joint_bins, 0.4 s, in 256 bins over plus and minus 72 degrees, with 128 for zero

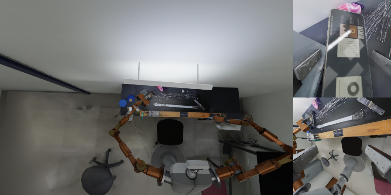R joints 91 37 -48 -100 136 51 52, 454 -281 289, 12 54 -83, -12 -83 -55, 84. L joints -8 34 -25 -84 -80 37 9, 691 354 39, 50 -54 -68, -73 -68 0, 84. Camera 456 387 1507, 15 -1 -99, 3 -100 2

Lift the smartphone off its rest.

128 128 128 128 128 128 128 252 127 129 128 129 129 127 126 187
